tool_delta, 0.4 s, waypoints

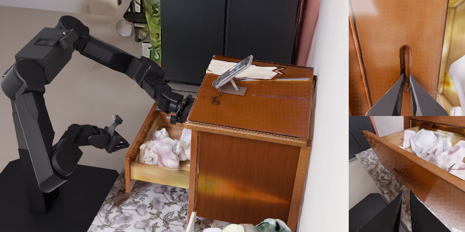R -190 1282 1765, 74 54 40, 47 1 -88, 14. L 116 1159 1770, 88 14 -46, -13 99 5, 14. Base. Camera 1509, 0 55 84, 100 0 0

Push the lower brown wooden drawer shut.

R495500506498502501501 L492499509499498502498 B500500500
